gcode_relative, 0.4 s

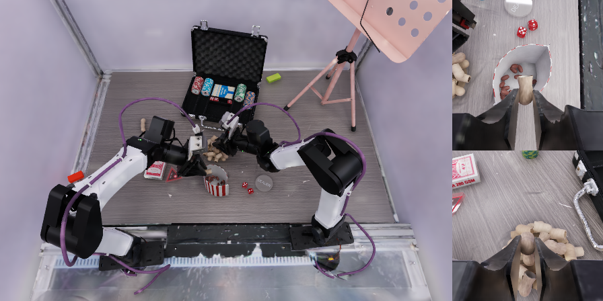R 346 6 92, 50 82 -27, 85 -53 -3, 16. L 219 54 146, -11 -85 -51, -99 5 13, 17. Camera -154 18 955, 47 -4 -88, -10 -99 0

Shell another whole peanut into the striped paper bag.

T1 G91 G1 X1.3 Y3.8 Z-20.2 A0.0 B-0.3 C-0.1 S12.6
T2 G91 G1 X-3.3 Y13.1 Z2.6 A6.1 B0.1 C3.1 S14.6
